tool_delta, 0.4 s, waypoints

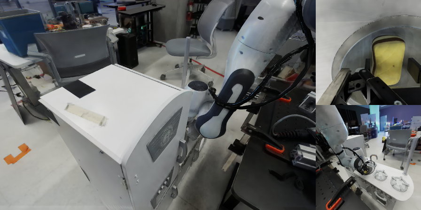R 88 640 494, -18 98 8, -65 -6 -76, 61. Camera 623, 1 65 76, 100 -1 0

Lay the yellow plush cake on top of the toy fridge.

R500501511500502500501
